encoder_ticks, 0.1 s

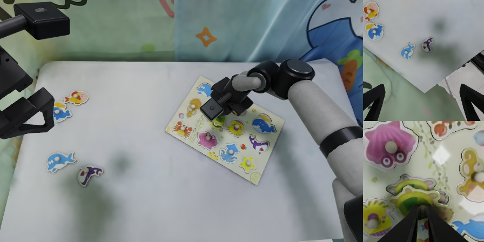R joints -46 28 -43 -51 -27 -36 -74, 505 -204 33, -14 22 -96, 79 62 3, 11. L joints -101 42 -80 -92 82 81 -23, 398 148 316, -2 -3 -100, -69 -72 3, 89. Camera 251 -48 607, 37 -7 -93, -5 -100 6
1525,2372,1560,1470,1745,1642,1205,11,903,2520,1138,1002,2977,2971,1786,89

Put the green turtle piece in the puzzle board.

1528,2382,1548,1458,1744,1644,1214,0,903,2520,1138,1002,2977,2971,1786,89
